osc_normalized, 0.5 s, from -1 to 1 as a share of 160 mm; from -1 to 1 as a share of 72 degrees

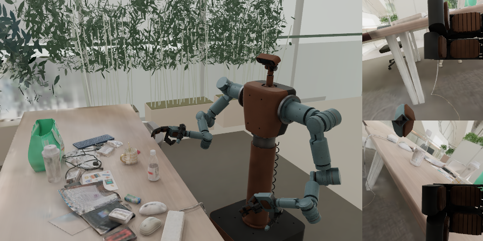R 518 -293 119, 53 69 -49, -73 67 14, 145, tips -79 -43 124, -126 -204 91, -100 -217 86, -14 -82 61, 5 -92 52. L 364 363 -104, 82 33 -47, 33 -94 -9, 147, tips -81 47 121, -118 210 87, -92 222 82, -12 82 61, 8 92 53. Base. Camera 1347 1344 927, -46 -82 -34, -87 49 0

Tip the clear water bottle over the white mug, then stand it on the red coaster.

[0.000, 0.000, 0.000, 0.000, 0.000, 0.000, -1.00, 0.000, 0.000, 0.000, 0.000, 0.000, 0.000, 0.000, 0.000, 0.000, 0.000, 0.000, 0.000, 0.000, 0.000, 0.000, 0.000, 0.000, 0.000, 0.000, 0.000, 0.000, -1.00, 0.000, 0.000, 0.000, 0.000, 0.000, 0.000, 0.000, 0.000, 0.000, 0.000, 0.000, 0.000, 0.000, 0.000, 0.000, 0.148, 0.059, 0.019]
